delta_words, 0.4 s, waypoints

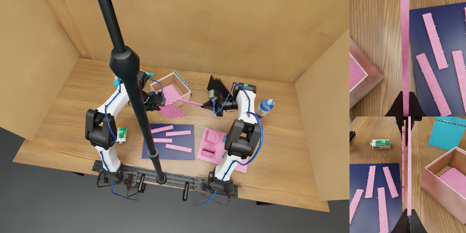R 154 765 460, -88 44 15, 14 -6 99, 2. L -78 835 484, 58 81 -5, -15 5 -99, 5. Camera 1003, 1 89 46, 100 -1 0

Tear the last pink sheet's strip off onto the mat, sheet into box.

R right 6 up 6 near 2 tipaway 2 tipright 1 close 2 L left 26 up 15 away 16 tipaway 5 ccw 1 tipleft 8 close 5
